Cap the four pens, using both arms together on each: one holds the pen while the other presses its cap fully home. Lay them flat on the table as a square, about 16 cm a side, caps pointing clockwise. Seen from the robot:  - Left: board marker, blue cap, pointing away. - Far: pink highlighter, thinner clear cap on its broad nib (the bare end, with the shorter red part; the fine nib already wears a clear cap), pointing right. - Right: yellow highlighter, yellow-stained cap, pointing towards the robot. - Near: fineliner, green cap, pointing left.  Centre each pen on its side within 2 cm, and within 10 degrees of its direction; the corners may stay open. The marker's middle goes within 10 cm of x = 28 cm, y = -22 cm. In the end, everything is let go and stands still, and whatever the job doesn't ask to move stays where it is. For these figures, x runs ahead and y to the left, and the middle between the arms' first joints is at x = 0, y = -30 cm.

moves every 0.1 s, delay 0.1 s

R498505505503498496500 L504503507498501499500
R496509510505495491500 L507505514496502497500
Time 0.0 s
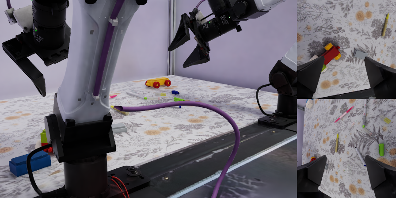C514 R521530493417546533556563554085 L452535413473573562565467568085

R493516519510490484490 L513509525492504495493
R490516528514485480490 L516507535491504495493
R487512533518481478485 L517502542491504495490
R488513536520478478492 L516500543492503496494
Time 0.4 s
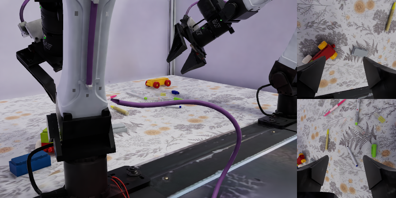C514 R519538497423558528560552561075 L457541419481582554568471567078

R491517535519476477488 L516502541491503496492
R493519535518474476493 L516504539490502496495
R494520535517472477488 L518506538489503496492
R494520535516471477493 L518506538488503496495
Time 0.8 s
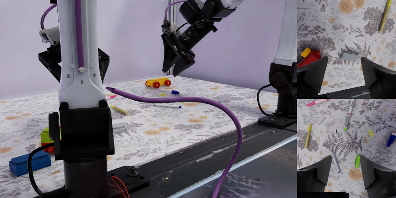C514 R515545506431570520553529580062 L463544432488588546571476566070

R495521534514470478488 L518507537488503497492
R496521533513469479493 L519507535487503497495
R498519529510472481491 L519508533487504498492
R501516525509474484495 L519508531486504498495
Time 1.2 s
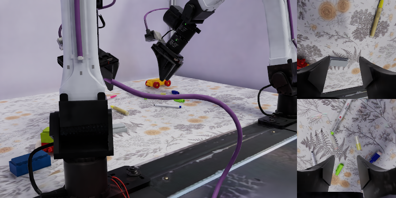C514 R511552516442581510532511594049 L468548444493593535574481564061

R503510519506480487495 L519508529485504499492
R504505514505485491500 L518508526485504499495
R505500510503491494500 L518508523485504500493
R505497507503494496500 L517508520485503500500
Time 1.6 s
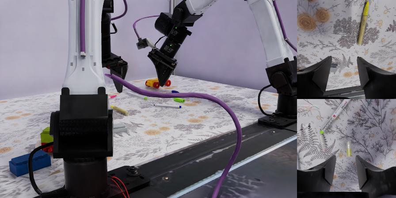C514 R510557521449586504514504599045 L474552457496597524578488561053

R504496506502497497500 L516508517485503501494
R503495507 L515507515485503501500
R502495507 L512506508486502502500
R501495507 L510503502487502501500
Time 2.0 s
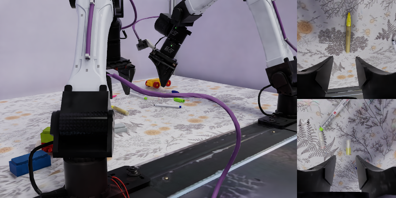C514 R511557521451587503511503599045 L478555466497599516581493559047

R501496506 L506501494489501501500
R502498503 L504499492491500501500
L502498490493500501500
L502498491494500501500
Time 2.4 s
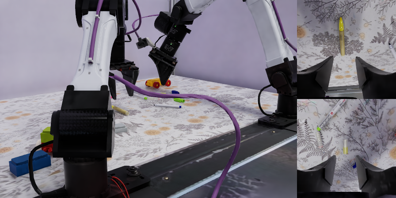C514 R511556522452587504511502599045 L480556470497600509582497557047

L502498493496500501500
L502498494497500501500
L502498495497500501500
L502498495
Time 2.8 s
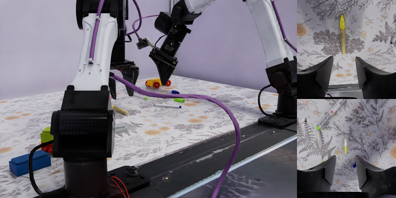C514 R512556522452588504511502599045 L481556469497600507582499557047

L501499496
L501500497
hold
hold
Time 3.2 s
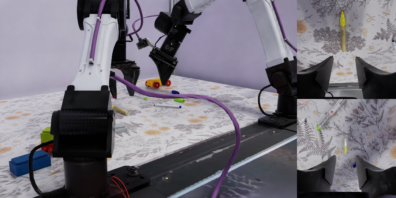C514 R512556522452588504511502599045 L481556468496600504582501557047

hold
hold
L500499502
hold
hold
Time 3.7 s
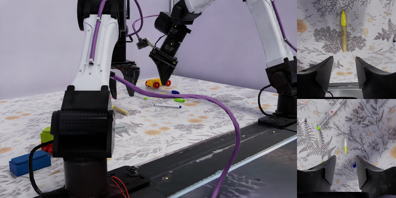C514 R512556522452588504511502599045 L481556468496600504582501557047

hold
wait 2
R495504501500500501495 L498506502500500500493
R492508501500501501495 L496511504500499500493
R486515502500501501488 L493520508500499500487
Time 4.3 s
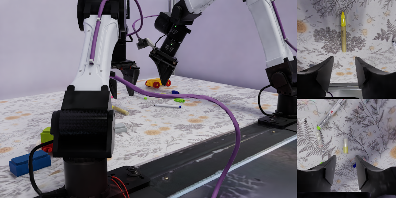C514 R511557522452588503511502599042 L481556468496600504582501557043

R480520502500502501492 L491526512501499500491
R483519502501502501494 L492526511501499500494
R486515501 L493520511
R489508499502500502500 L493513508503499500500
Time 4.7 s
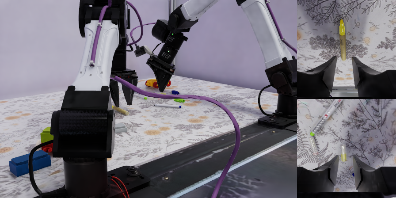C514 R510563523453588503513504599032 L481562468496600501582503557032

R492506499 L493510506503499500500
R495509496 L493510503
R497511494 L494509502
R498513493 L494506503
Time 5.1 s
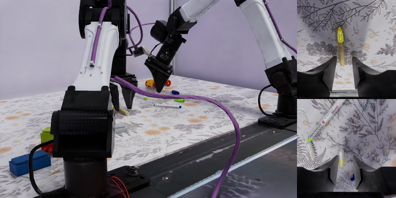C514 R507564525451587505513501599032 L481566470496600502582502557032

R499513492 L494505503
R500515491 L494504502
R501516490 L494503501
R502516489 L494503501
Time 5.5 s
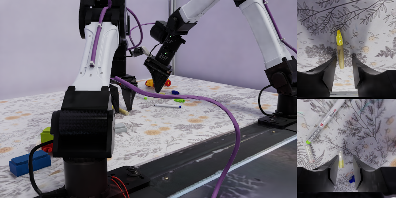C514 R506564526450586507514500599032 L481567470496600503582502558032

R503516489498499497500 L494501501
R503515488498499497500 L494501501
R503515488498499497500 L494500501
R503515488498499497500 L495500501
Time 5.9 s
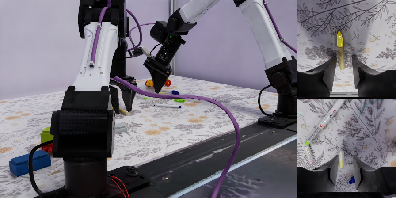C514 R506565526449586507514500599032 L480568470497600503582501558032

R502511490498499498500 L495499501
R501506494 L495499501
R503505494 L495499501
R504505494 L495499501
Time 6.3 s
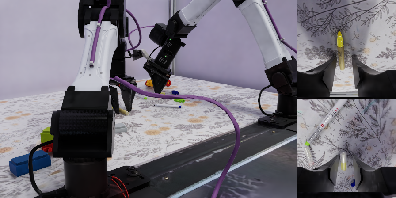C514 R506567525450586507513500599032 L480568470497600503581501558032

R504505493498500498500 L495499501
R504505493498500498500 L496499501
R504506493498500498500 L496499501
R505505493498500498500 L497499501
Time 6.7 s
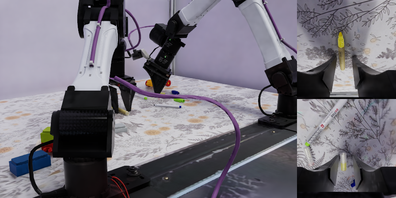C514 R506567525450586507513500599032 L480568470497600503581500558032

R505506493497500498500 L497499501
R505505493497500498468 L497499501501500501468
R505505493497500498468 L497499501501500501468
R505506493497500497478 L497499499500500501478
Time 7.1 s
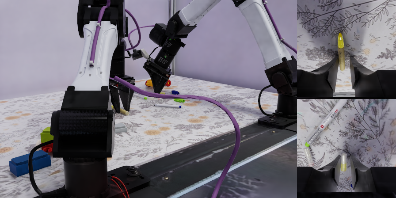C514 R505567525449586507513499599017 L480568471497600504581500558016

R506506492497500497489 L498499498499501501490
R506506493497500497489 L499499498499501501490
R506506493497500497489 L499499498499501501490
R506489493497500497490 L500482496
R506472492497500497490 L500465494
R504451487496504498490 L502444488500502498490
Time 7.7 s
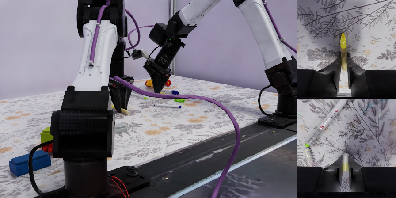C514 R505567525449586507513499599012 L479567470496600504581501559010

R500430482496509499490 L508428482501503494490
R488428467496525506490 L517438467501507485490
R477429456497540513490 L525446458502511478490
R473444444494551519490 L533460451506515470490
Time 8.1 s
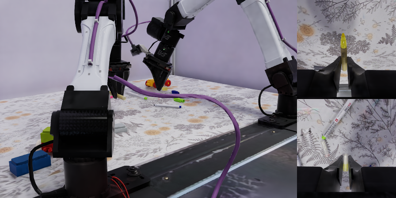C514 R506559516455589505523507597012 L477555465497600503582501557010

R473462441490557523490 L538471455510518465490
R470472450487559529490 L544482458516520461490
R467473458487561534490 L548485461520521458490
R462467463485559540490 L551490463527522454490
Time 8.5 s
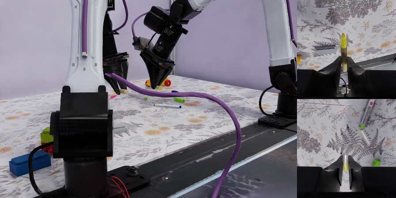C514 R503555491452586516562520576012 L483549445523597501586479547010

R457461465484558545490 L552490466532523451490
R459460465484551545490 L542490492530518460490
R463463464485545543490 L531488517525514470490
R470464475490533535490 L521484534520509480490
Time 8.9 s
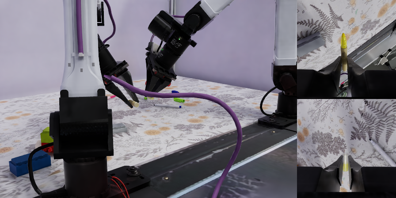C514 R498557473443577528581546537012 L493552430555583510578445528010

R475465486494525528490 L516485531514506485490
R479462500498518522490 L514487522509504487490
R483463505501513518490 L513487515506503489490
R486465507503509515490 L513487512505503490490
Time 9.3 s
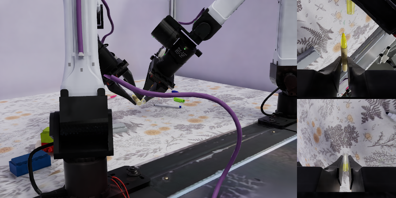C514 R495557464438571534578561516012 L494551436561578516576437518010

R488468509503506512490 L512487511504502490490
R489470510504505511490 L512487510504502490490
R489471510504504510490 L513488510504502490490
R490471510504504510490 L512489508503502491490
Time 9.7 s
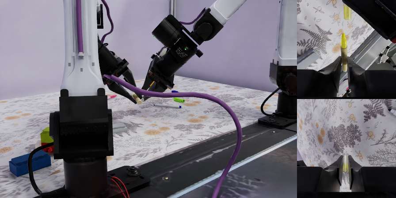C514 R494556463437569536576563513012 L494550437562576517575436517010

R490471509504503510490 L510491505502502492490
R490473508503503509490 L508493502501502494490
R492481506502502506490 L506495500501501496490
R495491504501501503490 L504497498
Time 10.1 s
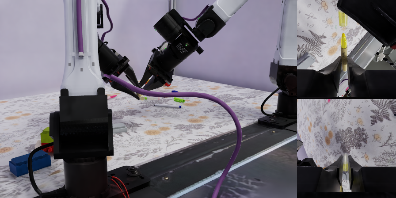C514 R492550464433563539572568513012 L496548439567572518571431514010

R496496503 L502499498
R496497502 L501500498
R497497501
R497497500 L500501498
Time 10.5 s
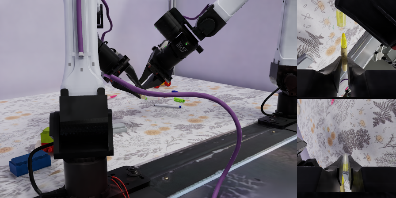C514 R492549465432562540571569513012 L497548439568571518569429514010

R497498500 L500501498
L500501498
hold
R501503499
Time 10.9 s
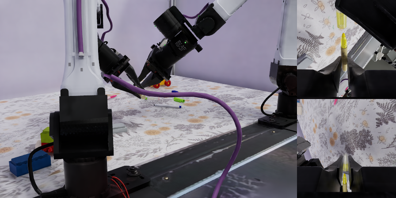C514 R491548465432561540570570513012 L497548439568571518569429514010

R501503499
R501503499
R501503499
R501503499
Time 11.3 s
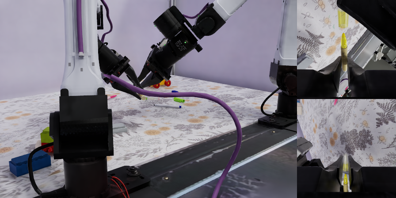C514 R491548465432561540570570513012 L497548439568571518569429514010

R501503499
R501503499
R501503499
R501503499
R501502499
R501502499
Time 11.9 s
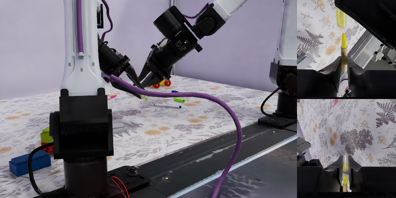C514 R491548465432561540570570514012 L497548439568571518570429514010

R501502499
R500500498
R500498496
R501498494
R501498493
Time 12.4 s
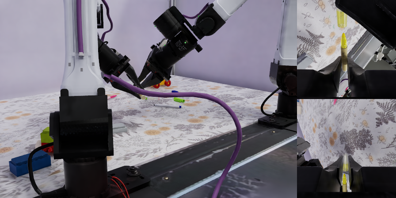C514 R491548465432561540571570514012 L497548439568571518570430514010

R501497494
R500497495
R500496496
R500496497
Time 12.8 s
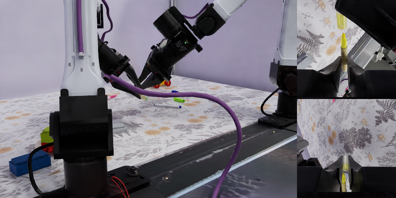C514 R491549464432562539571569514012 L497548439568571518570430514010

R500496498
R500496498
R500495498
R500495500
R499495501
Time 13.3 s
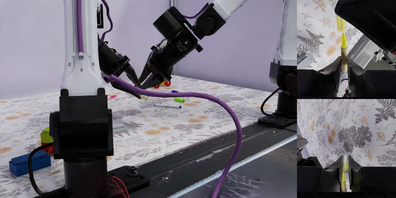C514 R492549463432563539571569514012 L497548439568571518570430514010

R500496502
R500496502
R500497501
R500497500
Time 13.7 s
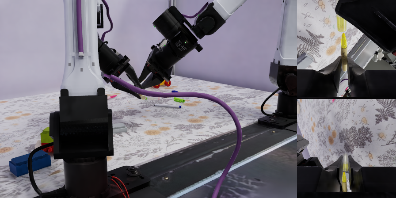C514 R491548463433562540571569513012 L497548439568571518570430514010

R500497500
hold
hold
hold
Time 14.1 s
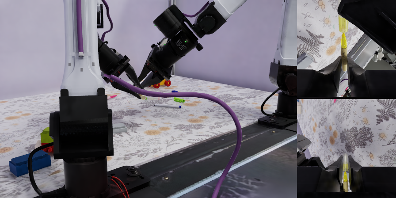C514 R491548463432562540571569513012 L497548439568571518570430514010

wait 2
R500501499
R499501497
R500501494
R500501491
R501501490
R502501491
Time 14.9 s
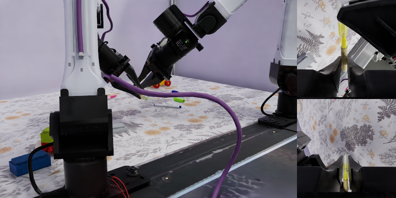C514 R491548461432562539571569514012 L497548439568571518570430514010

R502500491
R503500491
R503504479496497499490 L496498512506500501490
R503507467493492498490 L492496525513499502490
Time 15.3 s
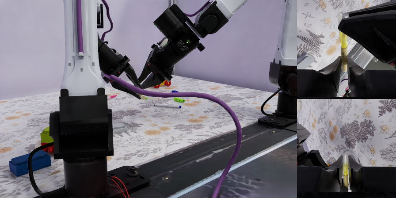C514 R492547459432562540571569515012 L497548439567572518570430514010

R503509457489487497490 L488493537519499504490
R504511447486483496490 L485489549525499505490
R505511443485480496490 L484487554528499506490
R506512440484479495490 L483485559531498507490
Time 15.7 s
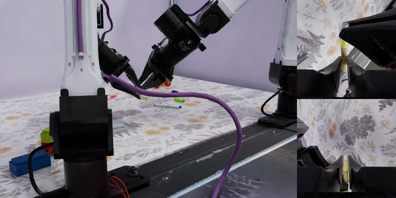C514 R492548456432562540571569514012 L496548439567572519570430514010

R506512441484479495490 L483485559531498507490
R506512441485479495490 L483485559531498507490
R503508464491487497490 L490491537519499504490
R501504486497495499490 L497496516508500501490
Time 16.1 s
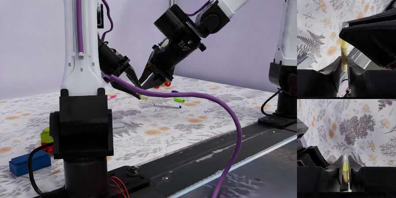C514 R492548456432562540571569513012 L497548439567572518571431514010

R500502493499497500490 L499497508504500500490
R500500499500500500490 L502498501500501499490
R500501498 L501498501
R500501498 L500498502
R500501497 L500498502
R500501497 L500498502
R500501497 L500498502
R500501497 L500498502
R500501497 L500498502
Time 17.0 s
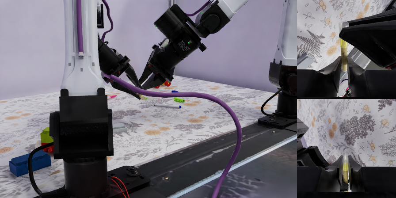C514 R492548456433562540571569513012 L497548439567572518571431514010

L500498502
L500498503
L500498503
L500499503
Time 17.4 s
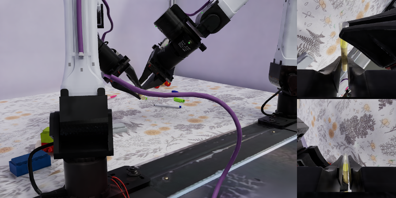C514 R492548456432562540571569513012 L497548438567572518570431514010

L500499503
L500500503
L500500503
L501500503
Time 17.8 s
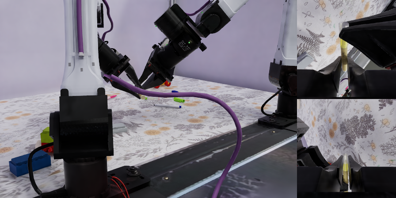C514 R492547456432562540571569513012 L497548439567572517571431514010

R500502499 L501500503
L501500503
L500500503
L500500503
L500500502
L500500502
L500500502
L500499502
L500500502
L500500502
R500501500500500500524 L500499502
R500500500500500500524 L500499502
R500500499500500500522 L500499502
